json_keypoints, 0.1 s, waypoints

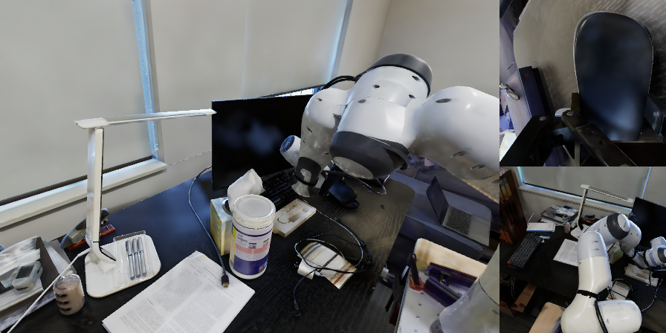R 439 -388 62, -44 -65 -62, 34 52 -78, 66. Camera 235 553 596, 50 -73 -47, -80 -60 8
{"arm": {"points": [491.5, -310.8, 137.1, 424.1, -410.6, 95.7, 453.4, -366.1, 28.9]}}

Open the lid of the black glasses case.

{"arm": {"points": [496.4, -312.3, 142.0, 436.0, -402.1, 85.1, 451.8, -378.2, 49.2]}}
